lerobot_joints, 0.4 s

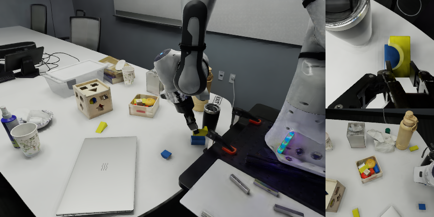R joints 19 36 -12 -144 -18 157 -17, 327 -5 82, -32 -28 -91, -67 75 0, 30. Camera -13 594 599, 56 -64 -53, -75 -67 1
{"j1.pos": 19.2, "j2.pos": 35.8, "j3.pos": -12.2, "j4.pos": -143.6, "j5.pos": -18.0, "j6.pos": 157.0, "j7.pos": -17.0, "grip.pos": 34}

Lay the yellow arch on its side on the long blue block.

{"j1.pos": 19.6, "j2.pos": 39.6, "j3.pos": -12.3, "j4.pos": -140.8, "j5.pos": -17.9, "j6.pos": 157.4, "j7.pos": -16.2, "grip.pos": 0}
